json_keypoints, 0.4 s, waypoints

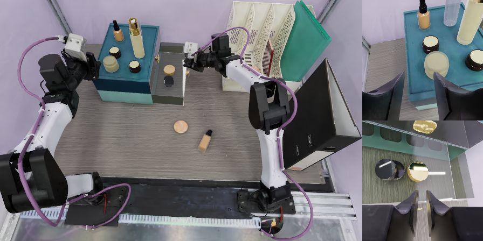R 545 5 123, 29 89 -36, 89 -11 44, 14. L 419 337 251, 98 -16 -14, -18 -98 -9, 41. Camera -128 7 834, 48 1 -88, 4 -100 1
{"right": {"points": [509.7, -100.9, 166.2, 529.9, 7.3, 115.5, 559.9, 3.5, 130.4]}, "left": {"points": [302.2, 356.0, 268.5, 413.9, 306.8, 248.4, 424.7, 366.4, 254.1]}}

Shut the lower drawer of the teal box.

{"right": {"points": [487.8, -151.3, 154.6, 501.7, -38.8, 113.0, 525.8, -39.8, 128.1]}, "left": {"points": [320.2, 429.0, 245.7, 417.6, 366.6, 210.7, 430.5, 392.3, 212.7]}}
